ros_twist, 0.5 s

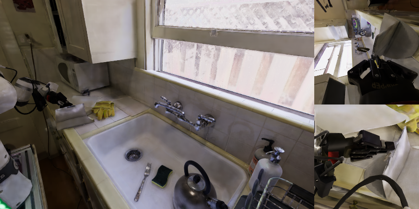R 469 -307 89, -85 -47 -23, 26 0 -97, 9. Camera -533 -173 559, 67 -58 -47, -64 -76 2

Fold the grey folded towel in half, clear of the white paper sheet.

twist: {linear: {x: 0.009, y: 0.000, z: -0.004}, angular: {x: 0.00, y: 0.00, z: 0.00}}
gripper: {position: 0.000}
